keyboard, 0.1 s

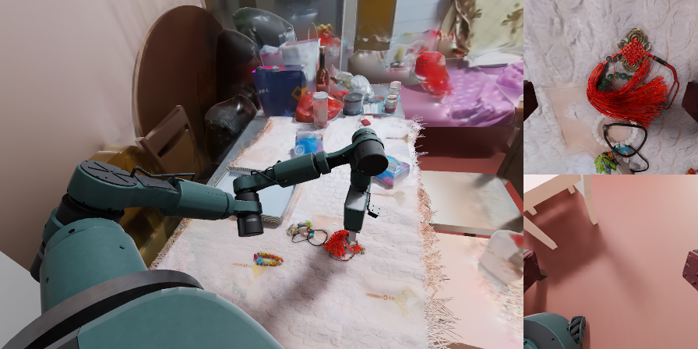R 414 628 -246, 49 77 41, 62 3 -78, 86. L 172 584 461, 0 100 1, -44 1 -90, 86. Base. Head 52 42. Camera 668, -10 62 78, 99 16 0

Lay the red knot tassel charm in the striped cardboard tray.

L> a1 f6 s5 B 0 0 -0.1
